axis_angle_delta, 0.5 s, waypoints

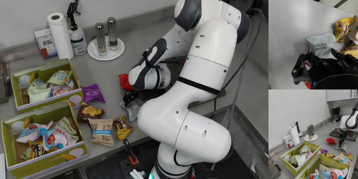R 435 -40 34, -2 32 -95, -5 95 32, 82. Camera -301 267 1103, 59 -25 -76, -40 -92 -1

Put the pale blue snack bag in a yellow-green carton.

position: -0.1 -0.2 4.8; rotation: -0.99 -0.06 0.11 0.5; gripper: 8.1
